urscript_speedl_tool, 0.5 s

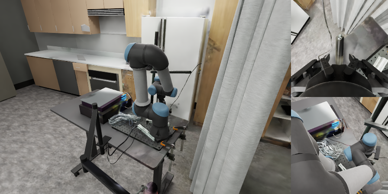R 160 723 1248, 17 98 4, 23 0 -97, 70. Camera 785, 0 44 90, 100 0 0

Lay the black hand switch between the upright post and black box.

speedl(in_tool([0.000, -0.002, 0.034, 0.00, 0.00, 0.00]), a=5)
rq_move(45)
